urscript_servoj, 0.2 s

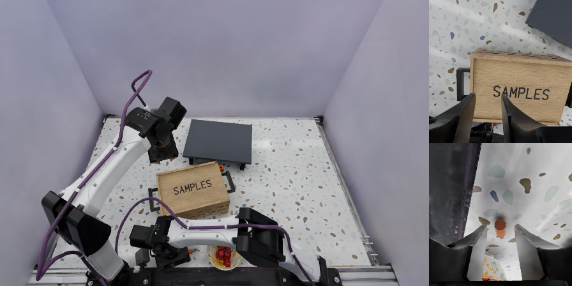R joints 80 134 107 -63 0 -29, 86 105 18, -1 1 -100, 95 32 -1, 36. L joints -30 98 106 -78 -21 -44, 322 166 249, 46 16 -88, 31 -95 -1, 30. Camera -110 21 871, 62 -2 -78, -2 -100 2
servoj([1.4010, 2.3362, 1.8724, -1.1025, 0.0045, -0.5041]) # right
rq_move(149) # right
servoj([-0.5292, 1.7036, 1.8508, -1.3661, -0.3743, -0.7628]) # left
rq_move(166) # left

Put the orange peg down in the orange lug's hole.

servoj([1.3999, 2.3448, 1.8783, -1.1033, 0.0076, -0.4963]) # right
rq_move(148) # right
